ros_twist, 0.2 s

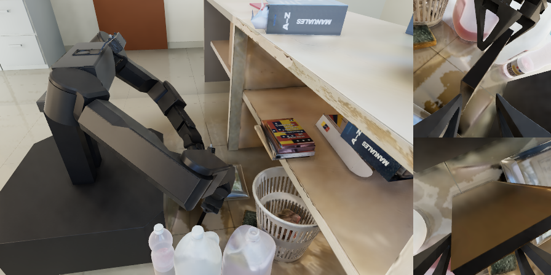R 361 -177 -196, -26 34 -90, 46 87 20, 74. L 339 -53 -177, 8 -79 -60, -75 -45 49, 42. Camera 252 -850 573, 12 82 -56, 99 -14 0

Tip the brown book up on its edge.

right_twist: {linear: {x: 0.002, y: 0.001, z: 0.001}, angular: {x: 0.00, y: 0.00, z: 0.00}}
right_gripper: {position: 0.074}
left_twist: {linear: {x: 0.010, y: 0.002, z: 0.008}, angular: {x: -0.22, y: -0.22, z: -0.58}}
left_gripper: {position: 0.055}
